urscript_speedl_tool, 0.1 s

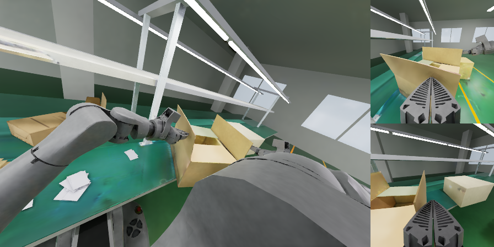R 528 267 577, -15 32 93, 99 -1 16, 0. L 101 272 491, 68 29 67, 70 0 -71, 0. Base. Head -40 30. Camera 606, 13 39 91, 95 -32 0

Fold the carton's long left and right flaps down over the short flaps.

speedl(in_tool([0.019, -0.143, -0.033, 0.03, -0.09, 0.02]), a=5) # right
rq_move(255) # right
speedl(in_tool([0.055, 0.065, 0.107, 0.00, -0.16, -0.05]), a=5) # left
rq_move(255) # left
set_base([0.000, 0.000, 0.00])
set_head([0.00, 0.00])
